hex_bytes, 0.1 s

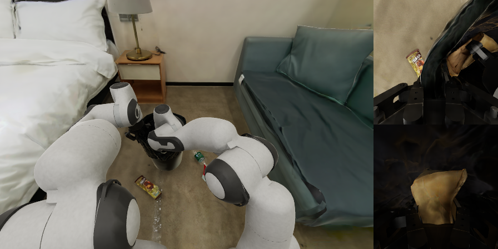R -124 749 633, -6 97 22, 98 10 -17, 47. L -225 623 543, 8 100 4, 85 -9 51, 23. Camera 980, 2 68 73, 100 -2 0

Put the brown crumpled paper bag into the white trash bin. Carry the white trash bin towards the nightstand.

7F08087F58047FD80A2E1800800800800800800FFE
